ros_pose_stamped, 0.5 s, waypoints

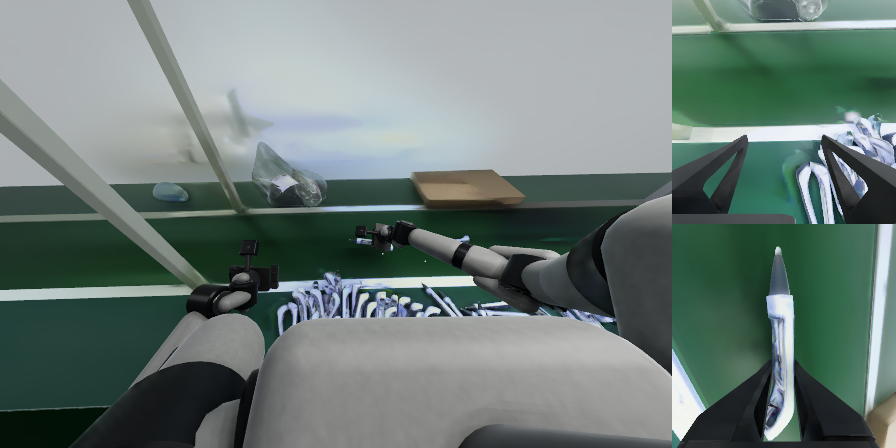R 566 -107 72, 37 19 -91, 93 -16 34, 25. L 381 293 165, 70 1 -71, 1 -100 -1, 89. Base. Camera 65 58 701, 70 0 -71, -1 -100 -1
right_pose: {position: {x: 0.5660, y: -0.1070, z: 0.0720}, orientation: {x: 0.733, y: 0.646, z: 0.205, w: 0.052}}
right_gripper: {position: 0.0250}
left_pose: {position: {x: 0.3807, y: 0.2935, z: 0.1646}, orientation: {x: -0.925, y: -0.002, z: -0.381, w: 0.004}}
left_gripper: {position: 0.0892}
base: {forward: 0.0000, left: 0.0000, turn_left: 0.000}

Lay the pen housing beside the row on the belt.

right_pose: {position: {x: 0.5985, y: -0.0913, z: 0.0490}, orientation: {x: 0.657, y: 0.726, z: 0.194, w: 0.060}}
right_gripper: {position: 0.0203}
left_pose: {position: {x: 0.3807, y: 0.2937, z: 0.1644}, orientation: {x: -0.925, y: -0.002, z: -0.381, w: 0.004}}
base: {forward: -0.0002, left: -0.0001, turn_left: 0.000}
